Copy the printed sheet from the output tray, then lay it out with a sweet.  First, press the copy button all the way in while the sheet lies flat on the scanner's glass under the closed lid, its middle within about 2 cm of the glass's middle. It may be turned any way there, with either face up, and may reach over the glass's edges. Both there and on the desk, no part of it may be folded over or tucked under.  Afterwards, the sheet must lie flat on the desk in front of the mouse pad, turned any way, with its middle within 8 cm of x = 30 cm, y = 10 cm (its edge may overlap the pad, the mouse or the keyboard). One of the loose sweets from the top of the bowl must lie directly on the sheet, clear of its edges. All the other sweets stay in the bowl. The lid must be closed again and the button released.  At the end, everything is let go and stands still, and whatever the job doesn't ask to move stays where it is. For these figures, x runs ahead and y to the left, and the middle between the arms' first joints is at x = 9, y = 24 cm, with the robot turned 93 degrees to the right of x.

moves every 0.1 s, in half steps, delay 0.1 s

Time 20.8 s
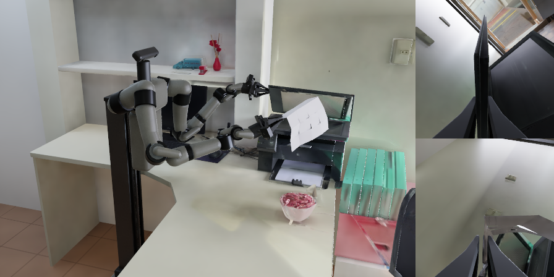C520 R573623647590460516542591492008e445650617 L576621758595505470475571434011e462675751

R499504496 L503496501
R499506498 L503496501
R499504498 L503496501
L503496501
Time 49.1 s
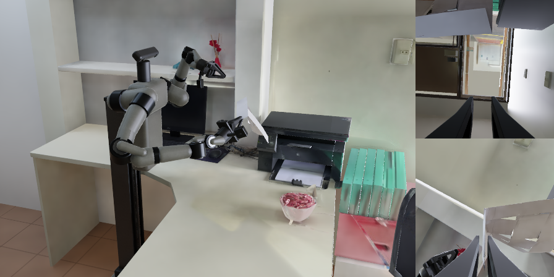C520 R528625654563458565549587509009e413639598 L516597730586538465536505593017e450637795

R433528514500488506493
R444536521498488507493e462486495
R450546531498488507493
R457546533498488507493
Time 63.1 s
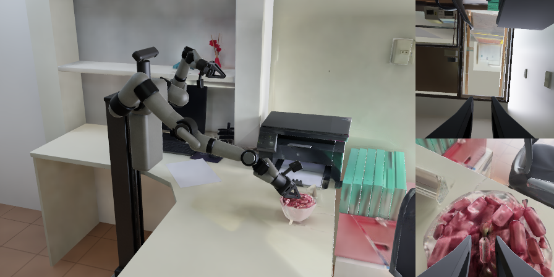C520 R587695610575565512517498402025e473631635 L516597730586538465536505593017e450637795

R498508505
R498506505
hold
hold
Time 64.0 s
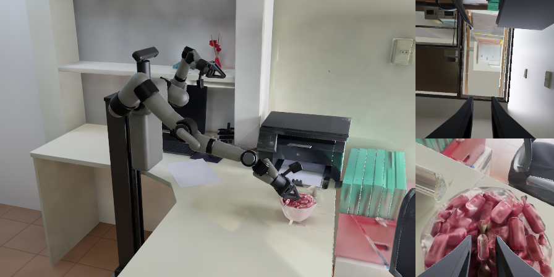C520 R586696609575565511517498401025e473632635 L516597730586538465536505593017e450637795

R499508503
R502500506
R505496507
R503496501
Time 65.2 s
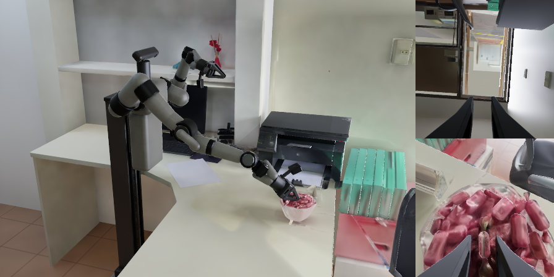C520 R586697610575565513517500402025e473633635 L516597730586538465536505593017e450637795

R499500498500500500495
R499500498500500500491
R500500500500500500491
R501500502500500500492
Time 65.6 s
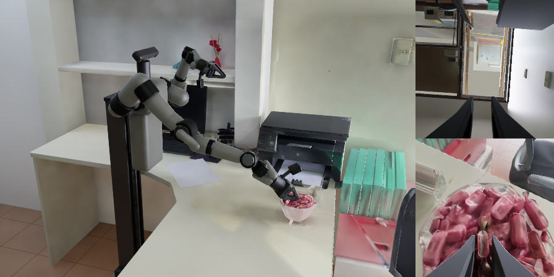C520 R586697610575565513517499402012e473633635 L516597730586538465536505593017e450637795

R501500502500500500495
R500500500500500500495
R500500500500500500495
R501500502500500500495
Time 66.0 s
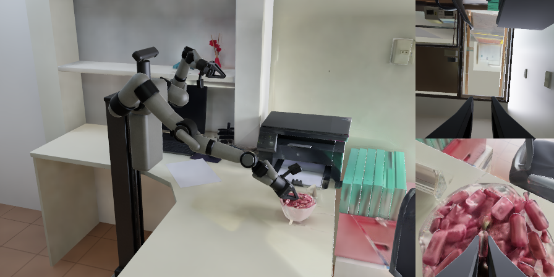C520 R586697610575565513517499402008e473633635 L516597730586538465536505593017e450637795

R501500502500500500495
R500500500500500500495
R500500500500500500506
hold
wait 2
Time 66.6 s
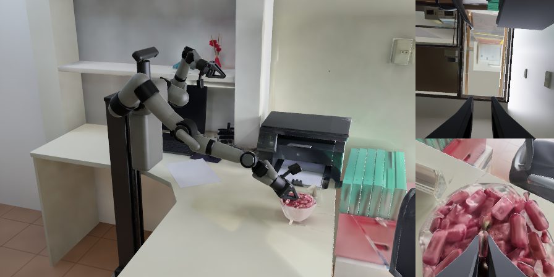C520 R586697610575565513517499402008e473633635 L516597730586538465536505593017e450637795

R497488499
R496476500
R493464488
R497454480
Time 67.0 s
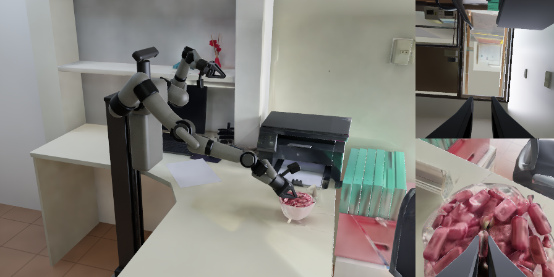C520 R584697613574566514518501402008e470632631 L516597730586538465536505593017e450637795

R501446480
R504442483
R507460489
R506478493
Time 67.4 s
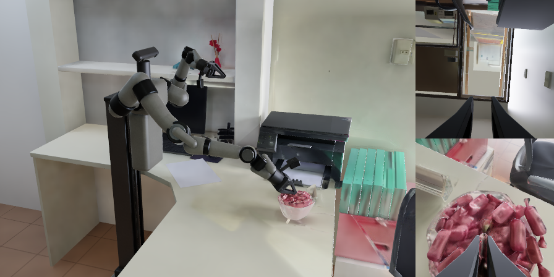C520 R585688610575565513518499402002e467632626 L516597730586538465536505593017e450637795

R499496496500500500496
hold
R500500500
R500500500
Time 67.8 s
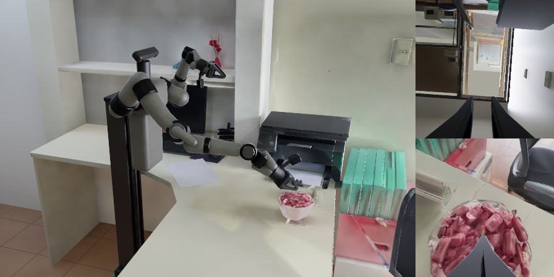C520 R585687610575564513518499402000e467631625 L516597730586538465536505593017e450637795

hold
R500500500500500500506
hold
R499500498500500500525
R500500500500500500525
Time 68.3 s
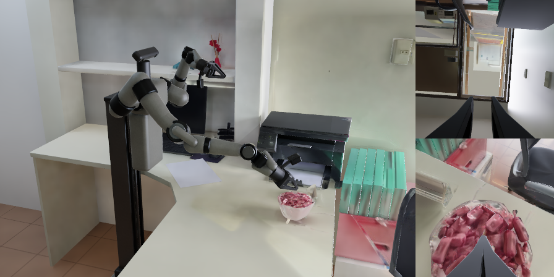C520 R585687610575564513518499402008e467631625 L516597730586538465536505593017e450637795

R500500500500500500517
hold
hold
hold
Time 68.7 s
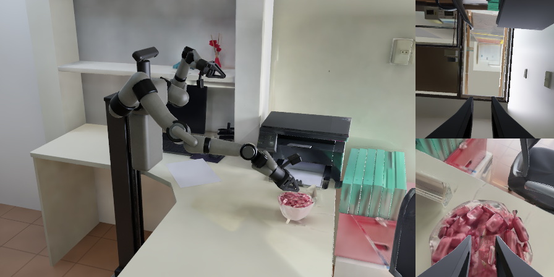C520 R585687610575564513518499402024e466633625 L516597730586538465536505593017e450637795

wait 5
R491502505500514500500
R485504512500530500500
R481510522502534499500
R474524522503536501500
R476524522503536501500
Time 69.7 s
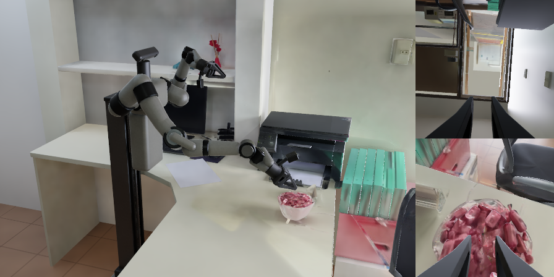C520 R582687612577564494494498400024e464639626 L516597730586538465536505593017e450637795

R480518527503536501500
R490506519504520499500
R491504516504518499500
R489504511502522499500e500540545
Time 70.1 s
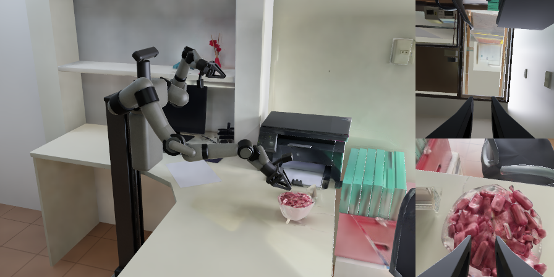C520 R579688616575564482478498402024e462647631 L516597730586538465536505593017e450637795

R486510514503524501500e502554574
R493510522504512500500
R492512520504512500500
R488506509500516500500
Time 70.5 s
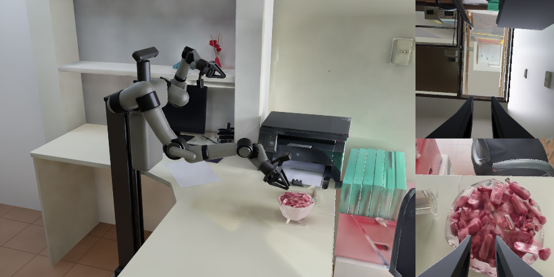C520 R577689617572564472465499406024e463654643 L516597730586538465536505593017e450637795

R488508515502520499500
R491510522504516500500
R494506513504510500500
R497502503
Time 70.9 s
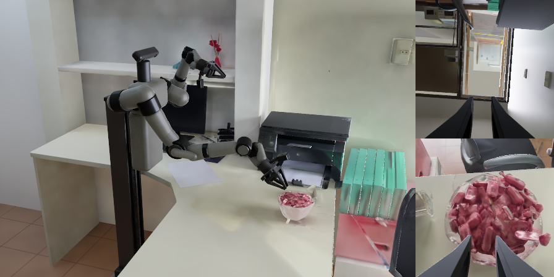C520 R576690621569564466456500410024e464657652 L516597730586538465536505593017e450637795

hold
R496504495
R496504495
R499502496
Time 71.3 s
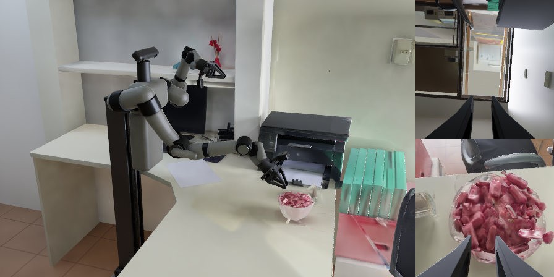C520 R576689620569564466456500410024e464657653 L516597730586538465536505593017e450637795

hold
hold
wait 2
R502512493500506500500
R501524487500510500500
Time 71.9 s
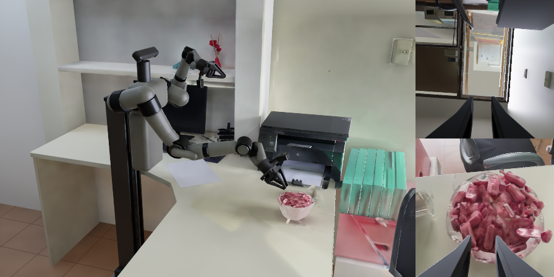C520 R576690618568564464453499412024e464657654 L516597730586538465536505593017e450637795

R502524495500506500500
R506516500501504497500
R507514497e512490527
R504512499e512490532
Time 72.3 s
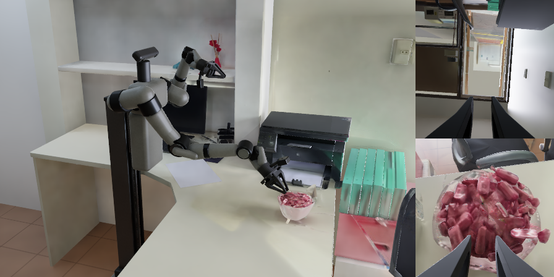C520 R575694615565563459448498414024e466656656 L516597730586538465536505593017e450637795

R509512514504498499500
R510514509
R508510504
R509504501
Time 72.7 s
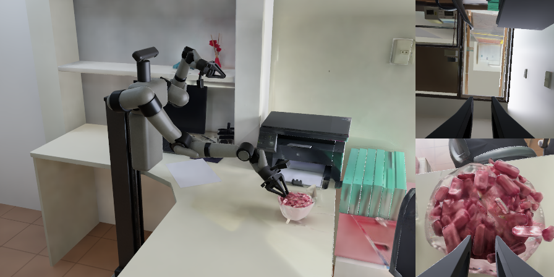C520 R576698616565565460448499414024e467654660 L516597730586538465536505593017e450637795

R513500500e511486513
R508502499e510486515
R508500510
R509498512
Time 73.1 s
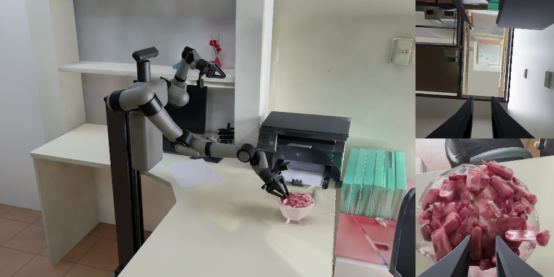C520 R577697615566564459448498415025e468653661 L516597730586538465536505593017e450637795

R505500507
R504500505
R504498505
R503498503
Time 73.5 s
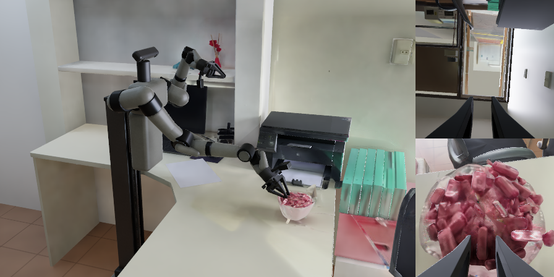C520 R577698615566564460449499414025e468653661 L516597730586538465536505593017e450637795

R503500503
hold
hold
hold
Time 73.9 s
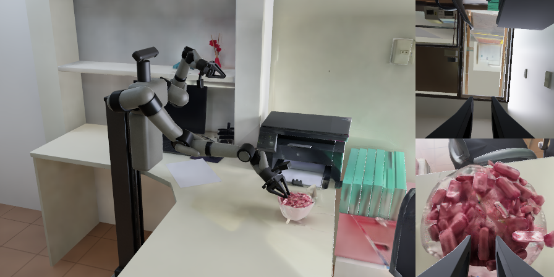C520 R577698616566564460449499414025e468653661 L516597730586538465536505593017e450637795

hold
R500502500
R500506500
R500504500
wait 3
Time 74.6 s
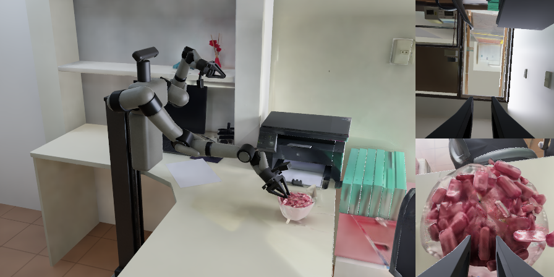C520 R577698616566563460449499414025e469653661 L516597730586538465536505593017e450637795

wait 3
R498502501501502502495
R500502500500502500495
R500502500500500500491
R499498498500500500491
R499498498500500500492
